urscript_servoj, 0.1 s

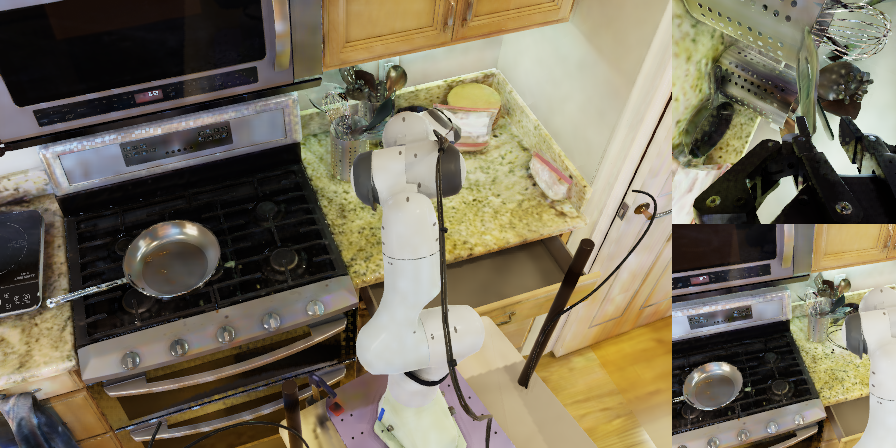R joints -17 31 -19 -111 139 137 -79, 663 -389 242, 93 -16 -32, 35 35 87, 31. Camera -499 485 1556, 56 -33 -76, -51 -86 0
servoj([-0.2990, 0.5362, -0.3393, -1.9393, 2.4346, 2.3990, -1.3802])
rq_move(164)

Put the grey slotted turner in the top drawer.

servoj([-0.2994, 0.6384, -0.3218, -1.8105, 2.4436, 2.4356, -1.3292])
rq_move(163)
